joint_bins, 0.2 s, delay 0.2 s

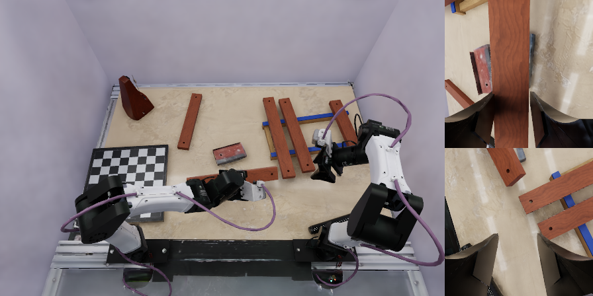R joints -21 80 62 -78 -49 -94, 230 -278 163, 20 73 -65, 95 -30 -6, 57. L joints -66 89 46 -2 -19 38, 224 -13 96, 57 -49 -66, -79 -8 -61, 46. Camera -159 -1 963, 51 2 -86, 0 -100 -3

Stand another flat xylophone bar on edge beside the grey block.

132 130 127 128 128 126 166 115 146 122 153 126 135 1
